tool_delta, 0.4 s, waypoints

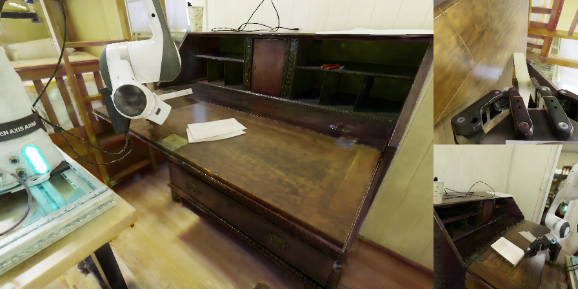R -266 244 768, -23 30 93, -22 -94 25, 22. Camera 285, -1 49 87, 100 2 0

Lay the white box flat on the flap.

R495496501507501504525
